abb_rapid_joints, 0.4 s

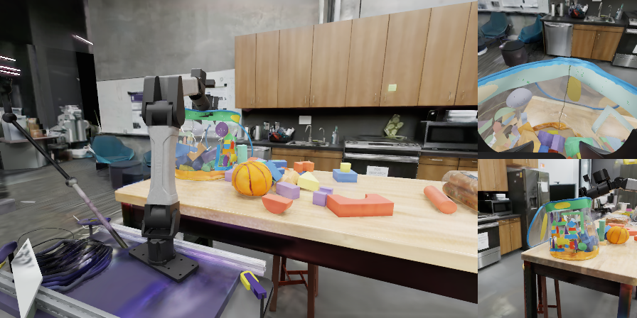R joints 27 101 110 -31 1 1, 457 232 235, 83 41 -38, 43 -90 -2, 61. Camera -331 -460 270, 82 55 -19, 55 -83 -1
MoveAbsJ [27.2,101.1,109.6,-30.9,1.0,1.3], vmax, fine, tool0;
g_MoveTo 61.0;

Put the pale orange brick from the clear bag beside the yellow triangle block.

MoveAbsJ [28.3,97.2,105.9,-31.8,2.8,1.5], vmax, fine, tool0;
g_MoveTo 60.6;
